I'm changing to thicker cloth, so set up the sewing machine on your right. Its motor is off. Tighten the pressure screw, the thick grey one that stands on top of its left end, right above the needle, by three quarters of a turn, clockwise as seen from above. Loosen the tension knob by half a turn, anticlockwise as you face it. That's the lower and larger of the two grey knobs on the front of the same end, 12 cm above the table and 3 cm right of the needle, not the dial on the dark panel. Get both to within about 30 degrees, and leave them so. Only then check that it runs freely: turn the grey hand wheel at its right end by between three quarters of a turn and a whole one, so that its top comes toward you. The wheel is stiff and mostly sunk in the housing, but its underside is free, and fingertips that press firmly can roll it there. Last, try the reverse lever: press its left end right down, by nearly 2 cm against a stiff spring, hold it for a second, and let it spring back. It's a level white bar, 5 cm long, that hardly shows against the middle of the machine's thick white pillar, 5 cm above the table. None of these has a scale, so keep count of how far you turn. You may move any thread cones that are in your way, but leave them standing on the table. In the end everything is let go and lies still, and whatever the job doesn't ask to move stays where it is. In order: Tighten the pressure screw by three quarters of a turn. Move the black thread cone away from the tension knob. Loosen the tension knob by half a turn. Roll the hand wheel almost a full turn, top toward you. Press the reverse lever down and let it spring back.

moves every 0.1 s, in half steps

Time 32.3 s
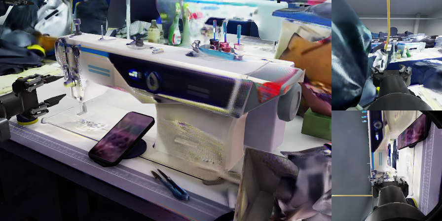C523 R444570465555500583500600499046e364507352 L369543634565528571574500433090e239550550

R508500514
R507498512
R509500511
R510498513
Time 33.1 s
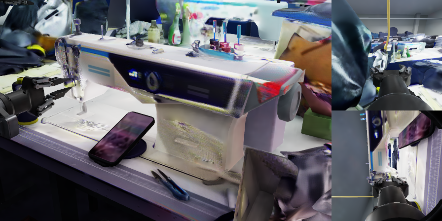C523 R447570469555500583500600500023e366510353 L369543634565528571574500433090e239550550

R500500500498500501478
R500500500498500501478
R500500500500500500478
hold
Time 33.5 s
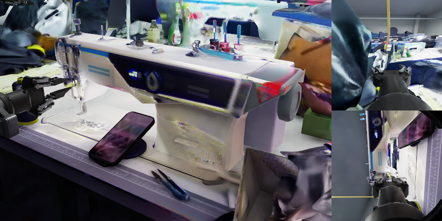C523 R447570469555500583500600500023e366509353 L369543634565528571574500433090e239550550

R500500500475500461490
R500500500450500425490
R500500500443500417490
R500500500443500417490
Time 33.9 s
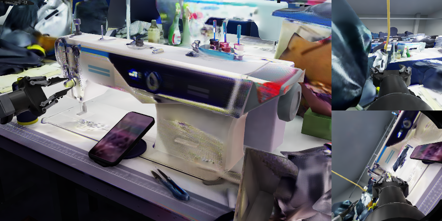C523 R447570469556500583549580466023e366509353 L369543634565528571574500433090e239550550

R500500500443500417490
R500500500442500416490e478510502
R500500500445500416490e447528503
R500500500443500413490
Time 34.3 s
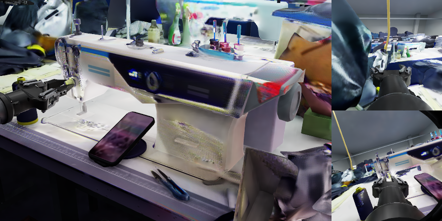C523 R447570468556500583581518445023e362511353 L369543634565528571574500433090e239550550

R500500500440500410490
R500500500438500407490e392570528
R500500500434500402490e381582542
R500500500432502399490e396574545
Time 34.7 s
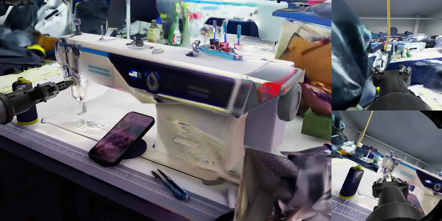C523 R447570468556500583572449452023e347521357 L369543634565528571574500433090e239550550

R500500500430502397490e422558540
R500500500428500394490e443544534
R500500500428500391490e463530524
R500500500428500391490e480516513
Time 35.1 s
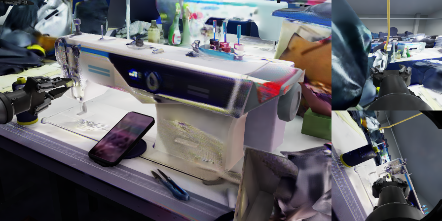C523 R447570468556500583521403485023e337528362 L369543634565528571574500433090e239550550

R498500501453500430490
R498500501480500470490
R500500500496500495490
hold
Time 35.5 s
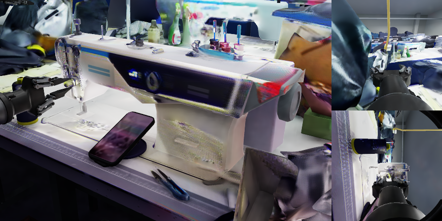C523 R447570468556499583500400499023e336529363 L369543634565528571574500433090e239550550

hold
R500502500500500500523
R500502500500500500523
R485500474501500502520e507458479
R471500446500500503506e501428469
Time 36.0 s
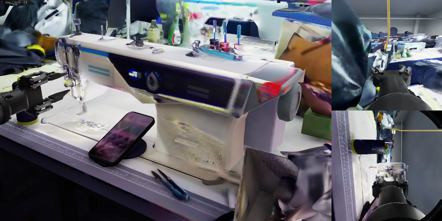C523 R445569465556498583500400498044e337525361 L369543634565528571574500433090e239550550

R467508442496500505500
R485500438503504513500
R500494432508508519500e504428479
R517492431508512527500e522420473
